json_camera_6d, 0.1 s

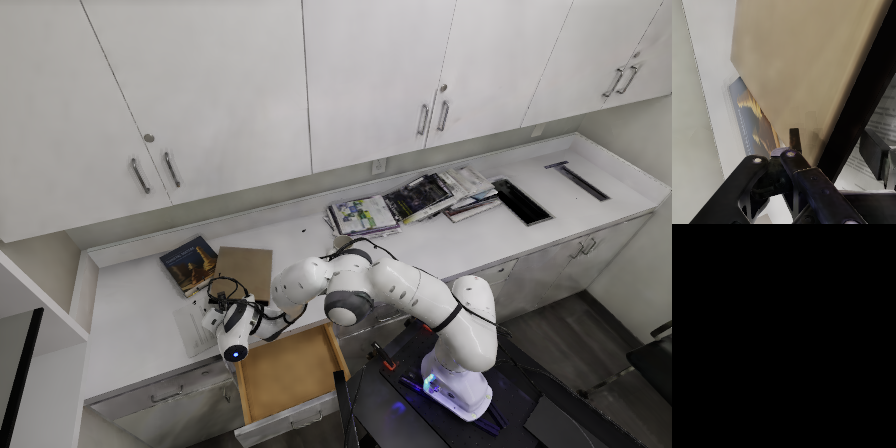R -436 294 1316, -40 -27 87, 9 94 33, 49. Camera 1185, 0 -71 -71
{"arm": {"position": [-0.436, 0.294, 1.316], "rotation": [0.911, -0.214, 0.353, 0.091, 0.938, 0.333], "gripper": 0.049}}

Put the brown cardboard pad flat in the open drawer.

{"arm": {"position": [-0.445, 0.291, 1.324], "rotation": [0.905, -0.231, 0.357, 0.110, 0.938, 0.328], "gripper": 0.049}}
